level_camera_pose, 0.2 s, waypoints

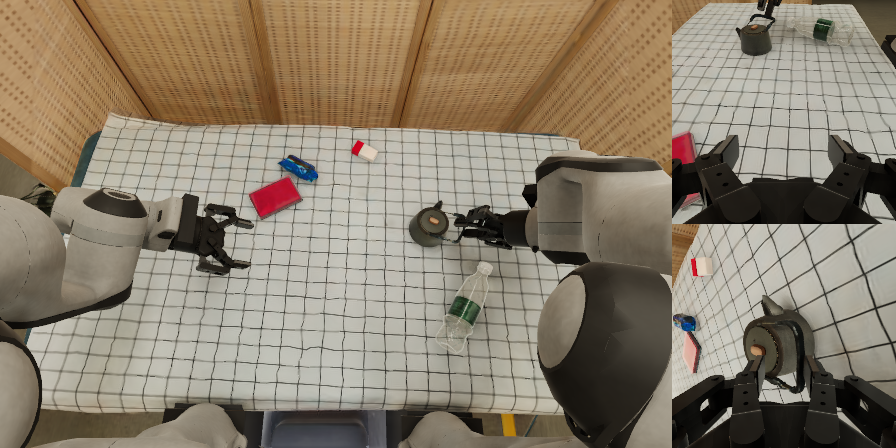R 313 781 310, -57 76 31, 66 65 -37, 36. L -179 738 252, 82 58 1, 1 0 -100, 78. Camera 874, 1 93 38, 100 -1 0
R578695328443576531566565463036 L455684313582558501501500400078

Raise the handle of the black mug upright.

R577700329444578529568563464036 L455684313581558501501500400078
